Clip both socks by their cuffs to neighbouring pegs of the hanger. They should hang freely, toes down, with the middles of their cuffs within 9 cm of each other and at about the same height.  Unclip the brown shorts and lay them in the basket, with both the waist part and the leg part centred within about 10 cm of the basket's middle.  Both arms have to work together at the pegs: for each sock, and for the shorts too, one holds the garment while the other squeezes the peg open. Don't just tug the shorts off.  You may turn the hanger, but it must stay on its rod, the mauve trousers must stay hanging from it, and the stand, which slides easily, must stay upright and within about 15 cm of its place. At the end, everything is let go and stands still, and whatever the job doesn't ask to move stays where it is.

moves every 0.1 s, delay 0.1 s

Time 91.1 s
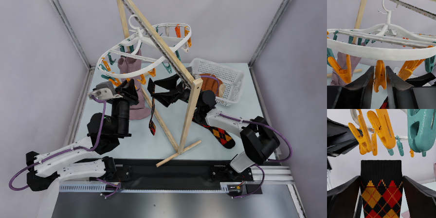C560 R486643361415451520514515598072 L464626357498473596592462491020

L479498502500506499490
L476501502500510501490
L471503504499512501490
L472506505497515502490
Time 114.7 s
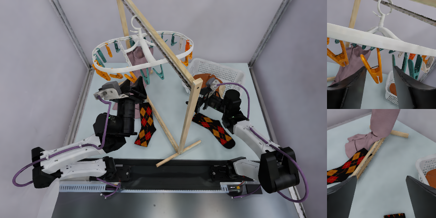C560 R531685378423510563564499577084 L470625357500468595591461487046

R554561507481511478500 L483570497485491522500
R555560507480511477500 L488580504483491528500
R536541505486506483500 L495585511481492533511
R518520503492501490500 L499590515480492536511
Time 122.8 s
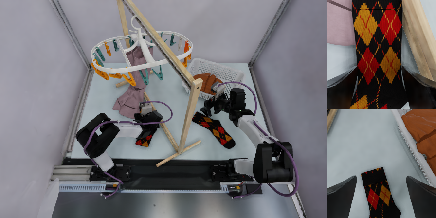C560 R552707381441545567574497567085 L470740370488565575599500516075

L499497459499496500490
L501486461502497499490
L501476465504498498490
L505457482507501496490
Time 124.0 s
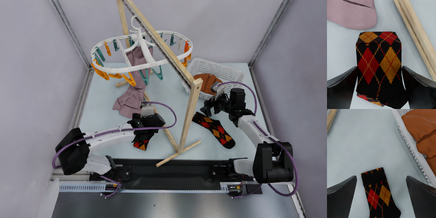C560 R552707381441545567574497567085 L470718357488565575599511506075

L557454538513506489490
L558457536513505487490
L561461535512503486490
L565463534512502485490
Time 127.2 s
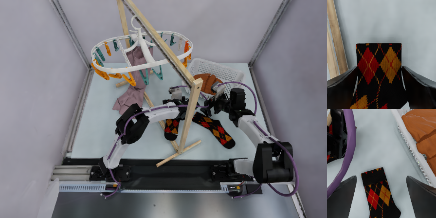C560 R552707381441545567574497567085 L507728385474563573596506528075

L507495504502501497490
L505496502
L502497500
L501498499
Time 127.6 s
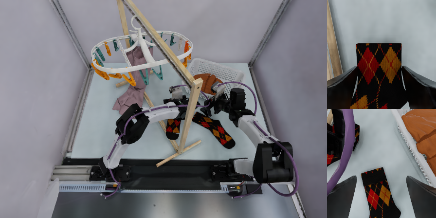C560 R552707381441545567574497567085 L509727387477562575596502528075

hold
hold
hold
hold
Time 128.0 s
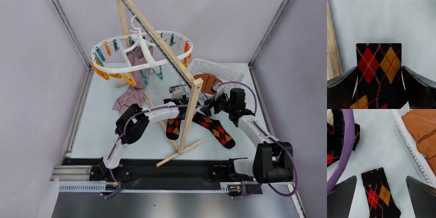C560 R552707381441545567574497567085 L509727387477561575596502528075

hold
hold
hold
hold
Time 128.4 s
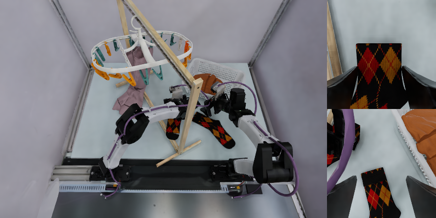C560 R552707381441545567574497567085 L509727387477561575596502528075

L496486511500501500490
L492473524501502500490
L488463537
L484459545501502500490
L485467542
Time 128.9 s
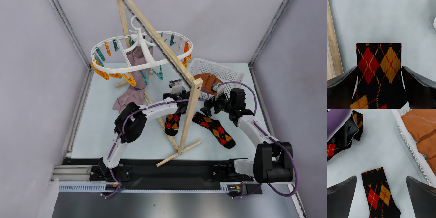C560 R552707381441545567574497567085 L507720395477560577596502528075

L489480533499504501490
L493494523497505502490
L496504516496505502490
L500507513496504501490
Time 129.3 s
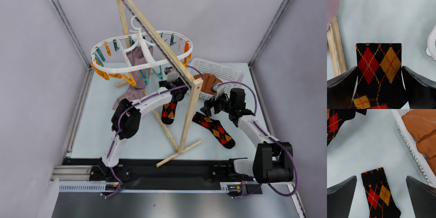C560 R552707381441545567574497567085 L503710406477558578596500527075

L500511513496503500490
L500514512496503500490
L499517511496502501490
L500517511496502501490
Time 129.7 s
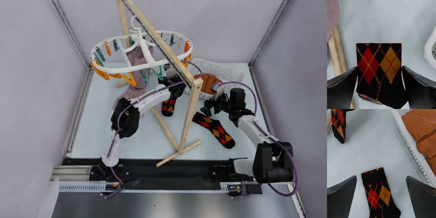C560 R552707381441545567574497567085 L502707409479558579597501525075

L501515512497502500490
L501515511496502500490
L501515509496502500490
L502515507497502499490
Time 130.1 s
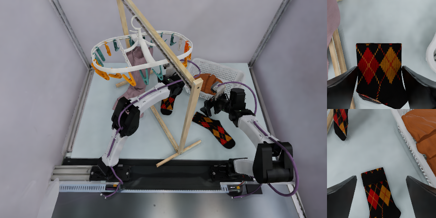C560 R552707381441545567574497567085 L501707412479558579597501525075

L502517503497501500490
L502517502497501500490
L503517502497501500490
L502517502497501500490
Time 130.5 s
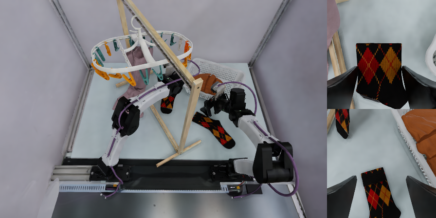C560 R552707381441545567574497567085 L501707413479558579597501525075

L502516501497501500490
L502511501
L501505501
hold
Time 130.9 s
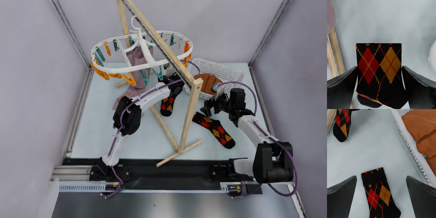C560 R552707381441545567574497567085 L501711413480561577597503524075

hold
hold
hold
hold
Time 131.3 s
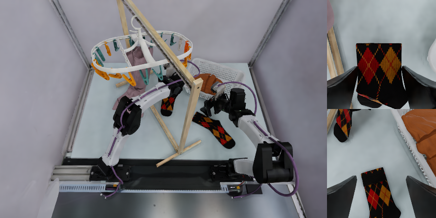C560 R552707381441545567574497567085 L501711413480561577597502523075

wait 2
L499508498
L500515497499500500490
L502520491
L506518486499500499490
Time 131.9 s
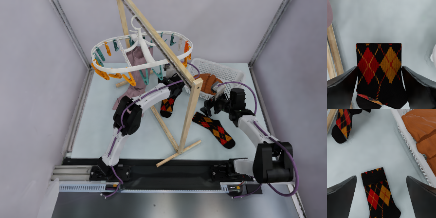C560 R552707381441545567574497567085 L501715413479561576597503523075

L511520477499499498490
L514518471499497496490
L518519464500498496490
L519517463501498496490
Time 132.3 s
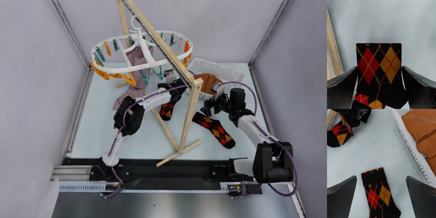C560 R552707381441545567574497567085 L501725407478565573597506524075

L514509471502498496490
L512503478503497495490
L512507479501497494490
L514512478500497494490
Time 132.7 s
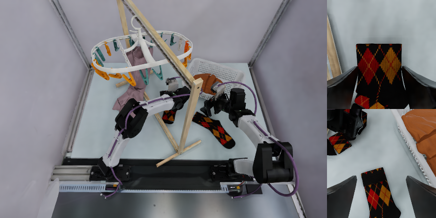C560 R552707381441545567574497567085 L502729400476564573597507525074

L515515478498498494490
L515517478497498493490
L515518479497499493490
L513518481497499494490
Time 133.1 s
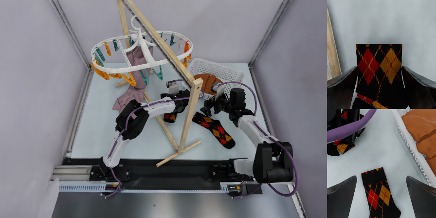C560 R552707381441545567574497567085 L504731396475563574596506527074

L511514485498500496490
L509513487498500497490
L508515486
L507514486
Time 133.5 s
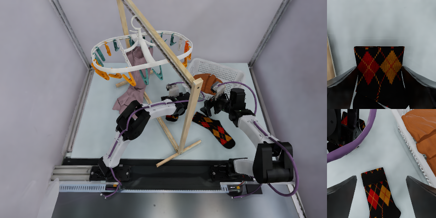C560 R552707381441545567574497567085 L505733394477564574596501529074

L506513486497501501490
L504512487497502501490
L503511489497501501490
L502510489497501501490
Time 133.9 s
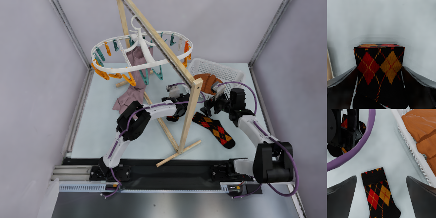C560 R552707381441545567574497567085 L507734393478564574596500529074

L502509489497501502490
L501509490497501502490
L500508492497501502490
L498505495497500502490
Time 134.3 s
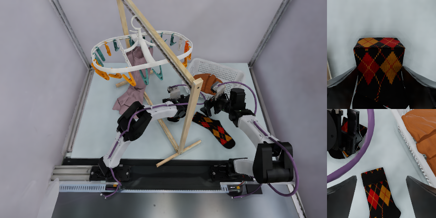C560 R552707381441545567574497567085 L508736391479565573596500527074

L497501499
L497499500
L497499500
L497499501
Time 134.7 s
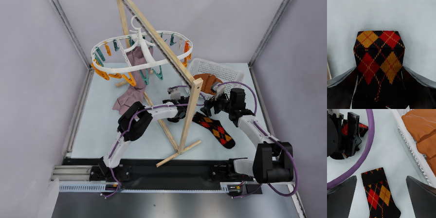C560 R552707381441545567574497567085 L508737391479565572596501527074

L498499501
L499499502
L500499502
L502498502
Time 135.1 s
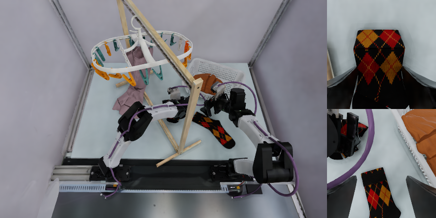C560 R552707381441545567574497567085 L507737390477566572596503527074

L502498502
L502498502
L500483510502501499490
L498468518503502499490
L494456529504502499490
L490447539505503499490
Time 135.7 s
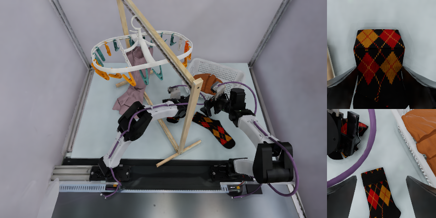C560 R552707381441545567574497567085 L507735391478567571596504527074

L487450545505503499490
L487455546505503500490
L491464536504504500490
L492474537503504500490
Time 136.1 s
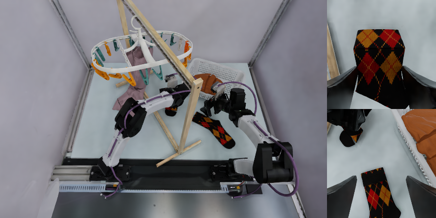C560 R552707381441545567574497567085 L503725404478565573596502527074

L492484538502504501490
L493490532501503501490
L492491530502502501490
L492489527502502501490
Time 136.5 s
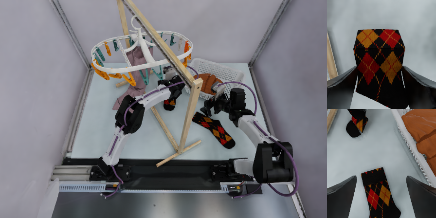C560 R552707381441545567574497567085 L500722414479565573597502526074

L498494519502503500490
L501502512502502499490
L503508499
L506511492503502499490
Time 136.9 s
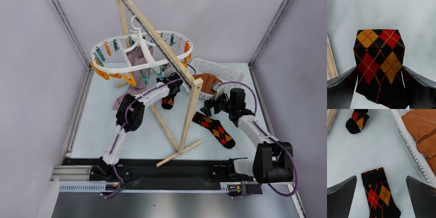C560 R552707381441545567574497567085 L499723418479566572597503525074

L509509482503502499490
L514499476505501497490
L521484474508501495490
L523471477510500493490
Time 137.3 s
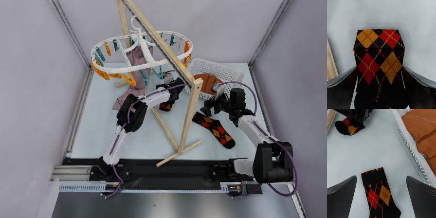C560 R552707381441545567574497567085 L497735410476570568597511523074

L519462484512499492490
L512460495512497493490
L506465497512496494490
L505470498511496495490
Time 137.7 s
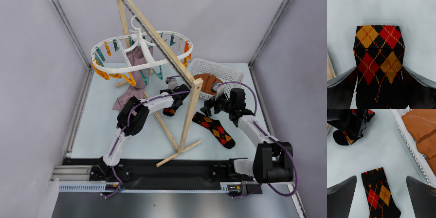C560 R552707381441545567574497567085 L503734403480570569597508521074

L504473496510497496490
L507471496510498496490
L507470496510498495490
L506469497510498495490
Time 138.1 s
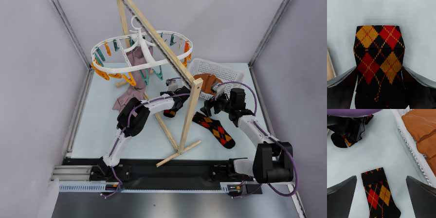C560 R552707381441545567574497567085 L503735400479569569597508522074

L505469497510498495490
L505469500510498496490
L504470502510498496490
L503470504510498496490
